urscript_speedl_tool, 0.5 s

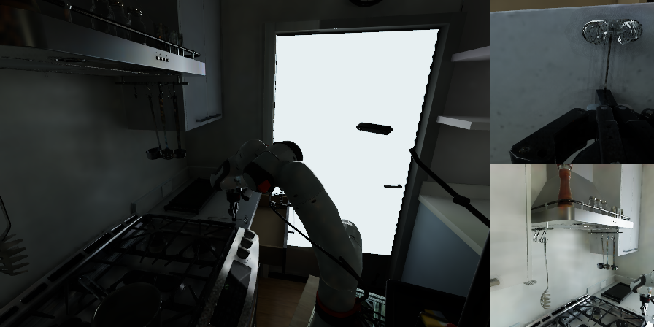R -61 676 1157, 1 100 0, -26 0 -97, 2. Camera 694, 0 30 96, 100 0 0

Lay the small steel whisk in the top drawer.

speedl(in_tool([0.000, 0.001, -0.102, 0.00, -0.01, 0.00]), a=5)
rq_move(255)
